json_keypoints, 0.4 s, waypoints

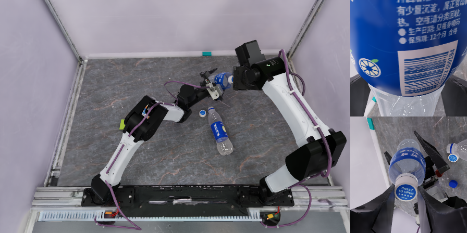R 375 -189 265, 56 -13 -82, -82 5 -57, 29. L 482 -159 140, 50 -84 20, -61 -51 -60, 85. Camera -167 14 948, 49 3 -87, 0 -100 -3
{"right": {"points": [308.2, -173.0, 363.8, 395.4, -190.1, 279.5, 355.0, -187.6, 251.5]}, "left": {"points": [422.2, -57.3, 115.8, 449.6, -185.1, 108.5, 513.9, -132.1, 171.7]}}

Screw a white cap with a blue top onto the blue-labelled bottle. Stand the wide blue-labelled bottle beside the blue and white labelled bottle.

{"right": {"points": [315.8, -178.9, 363.7, 394.5, -185.0, 271.4, 363.0, -195.0, 252.9]}, "left": {"points": [380.2, 7.2, 94.6, 416.8, -117.0, 74.8, 485.0, -61.6, 132.6]}}
